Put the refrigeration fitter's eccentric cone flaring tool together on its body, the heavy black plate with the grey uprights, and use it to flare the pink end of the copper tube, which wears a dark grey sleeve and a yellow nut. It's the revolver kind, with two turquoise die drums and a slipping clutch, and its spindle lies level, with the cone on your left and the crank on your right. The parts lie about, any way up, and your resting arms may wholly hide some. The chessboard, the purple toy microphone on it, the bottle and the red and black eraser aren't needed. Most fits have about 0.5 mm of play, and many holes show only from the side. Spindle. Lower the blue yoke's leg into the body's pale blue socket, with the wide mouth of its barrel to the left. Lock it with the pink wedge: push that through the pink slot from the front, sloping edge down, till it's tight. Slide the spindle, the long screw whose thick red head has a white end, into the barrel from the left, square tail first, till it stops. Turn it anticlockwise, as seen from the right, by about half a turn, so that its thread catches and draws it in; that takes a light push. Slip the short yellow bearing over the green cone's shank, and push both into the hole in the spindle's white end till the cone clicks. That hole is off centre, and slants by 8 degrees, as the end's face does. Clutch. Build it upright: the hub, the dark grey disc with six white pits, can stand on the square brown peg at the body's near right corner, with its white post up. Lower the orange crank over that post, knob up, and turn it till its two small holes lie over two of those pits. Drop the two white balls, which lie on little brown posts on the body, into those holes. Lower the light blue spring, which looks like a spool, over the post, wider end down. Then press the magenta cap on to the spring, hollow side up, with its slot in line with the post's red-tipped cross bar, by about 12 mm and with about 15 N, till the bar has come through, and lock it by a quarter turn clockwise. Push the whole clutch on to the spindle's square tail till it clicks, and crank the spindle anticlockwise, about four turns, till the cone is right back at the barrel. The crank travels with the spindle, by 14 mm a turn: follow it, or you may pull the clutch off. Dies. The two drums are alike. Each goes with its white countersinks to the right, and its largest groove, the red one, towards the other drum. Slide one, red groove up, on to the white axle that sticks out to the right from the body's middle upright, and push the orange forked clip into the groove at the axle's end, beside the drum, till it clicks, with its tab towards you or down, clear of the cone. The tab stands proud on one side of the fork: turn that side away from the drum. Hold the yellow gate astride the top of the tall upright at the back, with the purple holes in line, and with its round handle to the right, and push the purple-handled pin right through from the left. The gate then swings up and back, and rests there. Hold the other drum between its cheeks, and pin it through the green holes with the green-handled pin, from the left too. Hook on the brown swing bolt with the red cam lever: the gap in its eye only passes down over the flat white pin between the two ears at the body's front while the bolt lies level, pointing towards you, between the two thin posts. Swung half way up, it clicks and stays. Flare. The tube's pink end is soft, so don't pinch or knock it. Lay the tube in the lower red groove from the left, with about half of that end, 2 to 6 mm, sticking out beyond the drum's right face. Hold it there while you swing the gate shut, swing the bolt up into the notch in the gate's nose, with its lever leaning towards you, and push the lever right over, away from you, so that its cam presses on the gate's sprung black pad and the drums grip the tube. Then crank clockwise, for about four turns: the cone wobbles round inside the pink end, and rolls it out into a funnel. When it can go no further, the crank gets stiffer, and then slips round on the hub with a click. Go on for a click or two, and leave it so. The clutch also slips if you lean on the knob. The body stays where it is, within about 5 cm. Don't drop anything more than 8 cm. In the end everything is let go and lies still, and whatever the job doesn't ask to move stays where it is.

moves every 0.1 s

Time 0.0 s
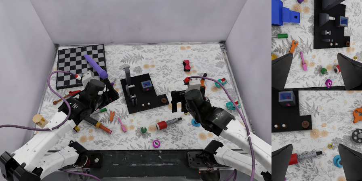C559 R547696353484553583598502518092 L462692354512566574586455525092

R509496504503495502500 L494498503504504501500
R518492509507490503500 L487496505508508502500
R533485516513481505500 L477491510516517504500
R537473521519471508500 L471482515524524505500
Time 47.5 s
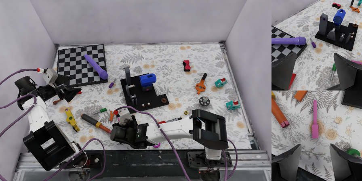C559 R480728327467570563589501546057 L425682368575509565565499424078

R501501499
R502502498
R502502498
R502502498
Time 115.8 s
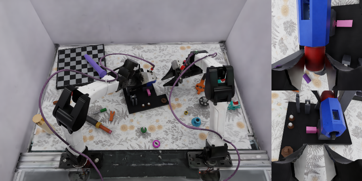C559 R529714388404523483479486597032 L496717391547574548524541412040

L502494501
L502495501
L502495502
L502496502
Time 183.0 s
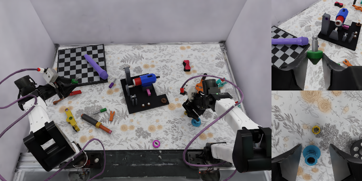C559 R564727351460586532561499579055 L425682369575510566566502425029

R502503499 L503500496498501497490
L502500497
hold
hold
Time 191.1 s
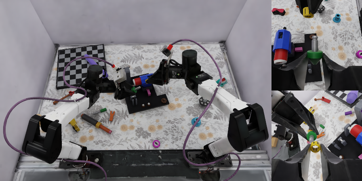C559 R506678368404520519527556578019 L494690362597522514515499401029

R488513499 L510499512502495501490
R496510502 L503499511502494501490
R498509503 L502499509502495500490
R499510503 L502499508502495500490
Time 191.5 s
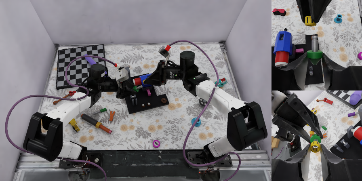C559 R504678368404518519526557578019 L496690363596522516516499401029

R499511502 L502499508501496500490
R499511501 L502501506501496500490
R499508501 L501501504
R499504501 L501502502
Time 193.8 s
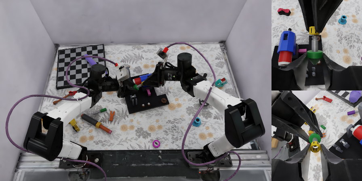C559 R503681368404519518526558577019 L496690365595522520521500402029

R500496500
hold
hold
hold
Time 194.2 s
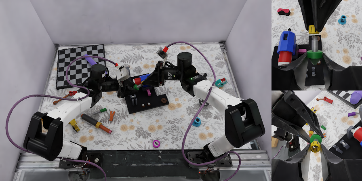C559 R502681368403519517525557578019 L496690365596522520520500402029

hold
R500503500499500499490
R500505499498500497490
R500505499
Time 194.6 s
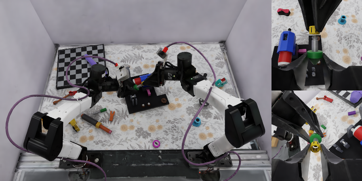C559 R503681368403520517526557578019 L496690365596522520520500402029

R499503499
R499503500
R499503500
R499502501
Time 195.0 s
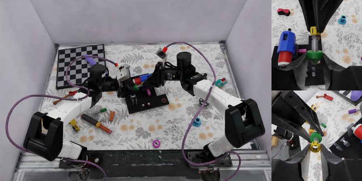C559 R503681368404521516526558578019 L496690365596522520520500402029

R499502501
R499501501
R500501502
R500501502
R500501502
R500501502
hold
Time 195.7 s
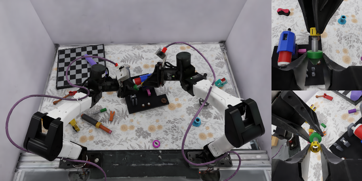C559 R502682368404522517526558577019 L496690365596522520520500402029

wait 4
R499500500
R498500500500499499490
R497501499
R496502499499499499490
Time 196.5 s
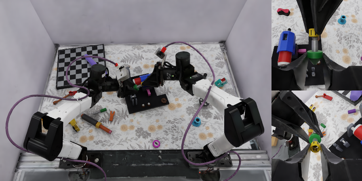C559 R502682368404522517526557577019 L496690365596522520520500402029

R495505498
R493506498
R493505499
R493504499
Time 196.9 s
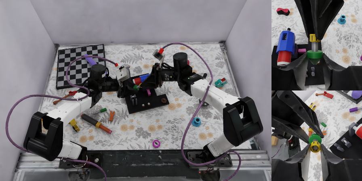C559 R500684367404523515526558577019 L496690365596522519520500402029

R494503500
R494503500
R493504500
R493504499
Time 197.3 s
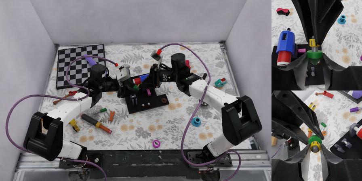C559 R498685367404524515526558577019 L496690365596522519520500402029

R495503500
R497502500
hold
hold
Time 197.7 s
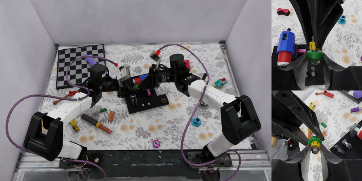C559 R497685367404524515526557578019 L496690365596522519520500402029

hold
hold
hold
hold
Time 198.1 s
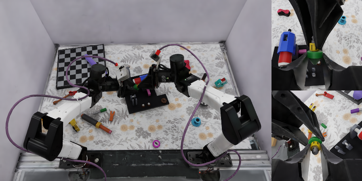C559 R497685367404523516526558577019 L496690365596522520520501402029

hold
hold
hold
hold
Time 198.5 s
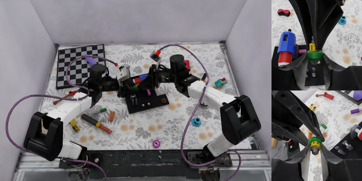C559 R497685367404522516526558577019 L496690365596522520520501402029

R501501500500500500518
R501501500500500500518
R501501500500500500516
R501502499
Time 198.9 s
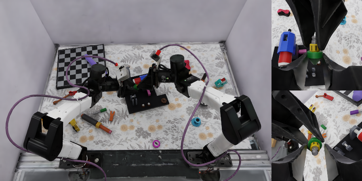C559 R497685367404522516526557578035 L496690365596522520520501402029

R501502499
R501502499
hold
R509499499
R517497498
R523495496
R526491494
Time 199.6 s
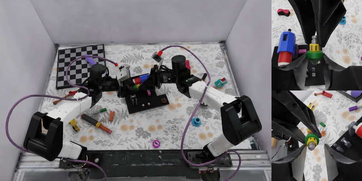C559 R500687367404523517528559576035 L496690365596522520520500402029

R525488493
R520488491502497500500
R514492491502497500500
R512495491501497500500
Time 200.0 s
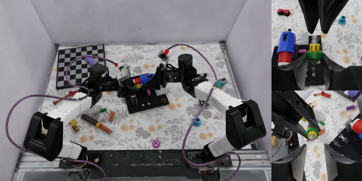C559 R505684367404523518528558576035 L496690365596522520520500402029

R512495492501497500500
R513494493501497500500
R514493493502497500500
R513492492502497500500
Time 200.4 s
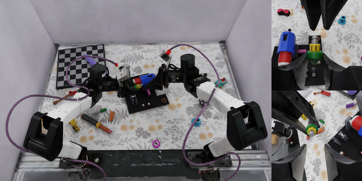C559 R507684366404523518528559576035 L496690365596522520520500402029

R511492492502497500500
R508494493501497500500
R506495493501497501500
R505495494
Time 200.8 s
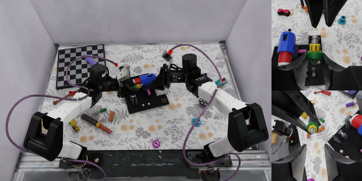C559 R509684366404524517528559576035 L496690365596522520520500402029

R504495495
R504494496
R503494496
R502496497
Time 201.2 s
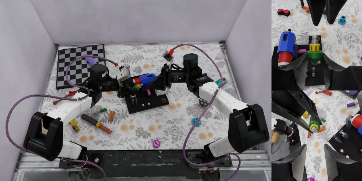C559 R510683365404523516527558577035 L496690365596522520520500402029

R501498498
hold
hold
hold
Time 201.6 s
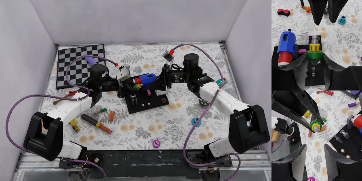C559 R510682364404522515525558578035 L496690365596522520520500402029

hold
hold
R510501502503502499506 L494507507499498504490
R520501502505504498506 L488513514499497508490
R538501503510507497514 L478526527498493517490
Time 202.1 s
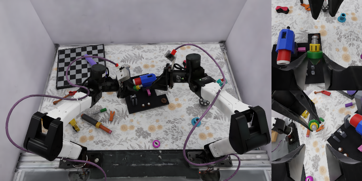C559 R514683365404523519528556578042 L495692365595525519520500402029

R551500501514508497511 L469536541498489524490
R560500501517509496519 L462548549497486530490
R563502501518509496512 L457557549495486534490
R563504500518508495519 L463556540495488531490
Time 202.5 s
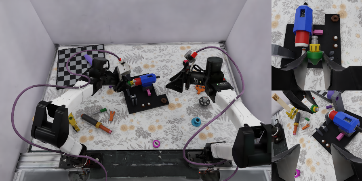C559 R534681367409521536541541582063 L486703379583548529531504405029

R563506499517507495512 L470550533496490527490
R562506498517507495515 L485542521498494519490
R561506497517506495508 L497535515499496512490
R560506497517506496506 L502522511501498506490
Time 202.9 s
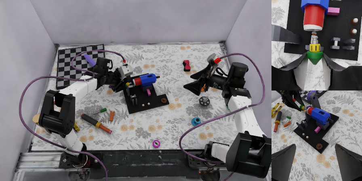C559 R553681369415519550553525581079 L481715385571563531536506407029

R559505497518505496500 L504510509502499503490
R556504497517504496500 L503502508503500501490
R552505497516503497500 L502501508
R538503499512501498500 L502501507
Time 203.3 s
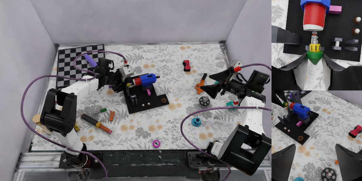C559 R577683369424513563564507576080 L481718385570564531536506407029

R526497500511500499500 L502501507
R509494499508497500500 L502501506
R501493498505496501500 L502500505
R499494500503497502500 L502498504
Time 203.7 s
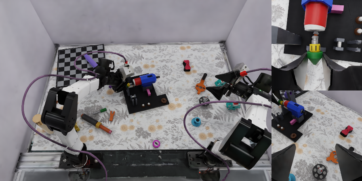C559 R581683369424511564565499576080 L481719386569565532536507407029

R498495500501497502500 L502496503
R498496500500498503500 L501497502
R498496500500498503500
R499496501500499503500
